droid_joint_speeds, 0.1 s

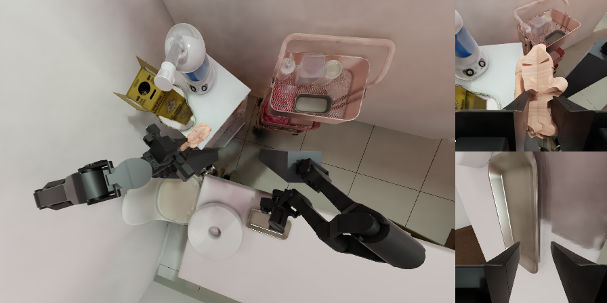R joints 143 101 10 38 -22 75, -251 -202 50, -67 4 -74, 71 -24 -66, 39. L joints -75 36 46 -55 -18 -18, 104 132 308, 47 -56 -68, -76 -65 1, 16. Camera 91 -37 709, -4 11 -99, 0 -99 -11

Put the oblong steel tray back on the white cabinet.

[0.06, 0.53, 0.13, 0.42, 0.03, -0.08, 0.79, 0.00, 0.00, 0.00, 0.00, 0.00, 0.00, 1.00]
